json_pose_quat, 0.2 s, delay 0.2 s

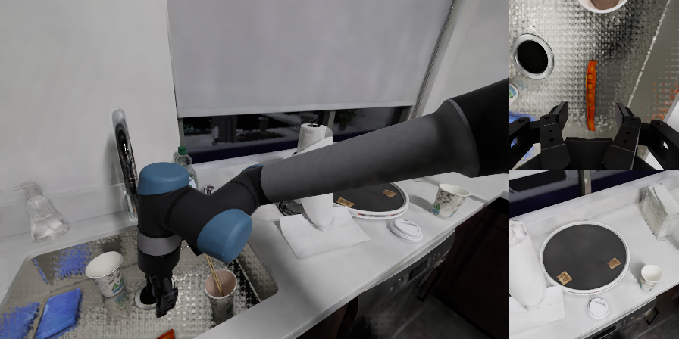R 481 629 26, 2 18 -98, -95 -32 -8, 55. Camera 149 558 465, 84 -36 -42, -37 -93 4
{"arm": {"position": [0.481, 0.629, 0.026], "rotation": [0.081, -0.810, 0.579, 0.045], "gripper": 0.055}}

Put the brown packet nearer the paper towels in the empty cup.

{"arm": {"position": [0.484, 0.626, 0.036], "rotation": [0.084, -0.810, 0.579, 0.043]}}
